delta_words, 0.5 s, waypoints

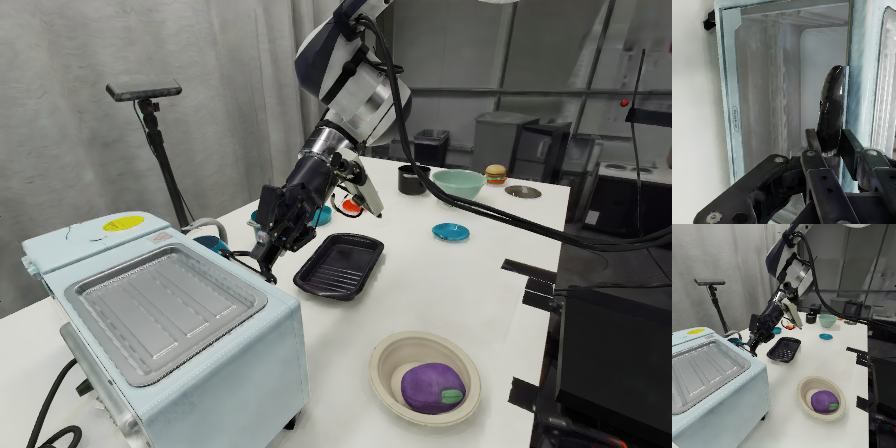R -115 261 409, -49 56 -67, -35 -83 -43, 22. Camera 452, -2 46 89, 100 3 0

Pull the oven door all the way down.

R right 39 down 58 away 69 tipaway 1 cw 1 tipleft 1 close 22
